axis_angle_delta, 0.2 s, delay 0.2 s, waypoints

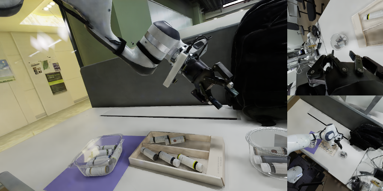R 616 -326 168, -28 -63 -72, 31 65 -69, 60. Camera 154 -334 341, 82 52 -24, 48 -85 -22

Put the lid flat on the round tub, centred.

position: -0.8 0.0 -0.2; rotation: 0.04 1.00 -0.01 1.4; gripper: 6.0
